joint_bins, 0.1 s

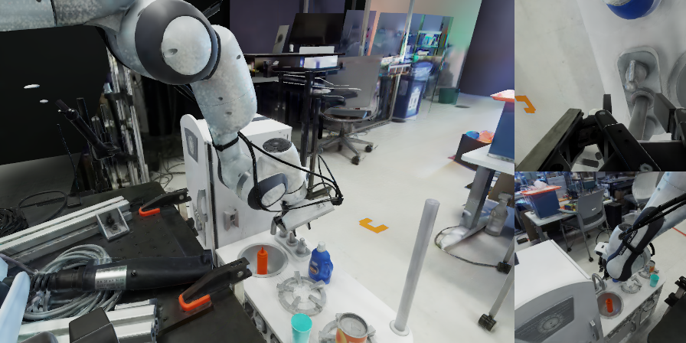R joints 11 84 4 -75 5 182 -74, 705 181 111, 37 14 -92, -92 20 -34, 46. Camera 222 -418 647, 44 80 -41, 88 -48 0

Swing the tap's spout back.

139 120 118 125 143 112 151 134
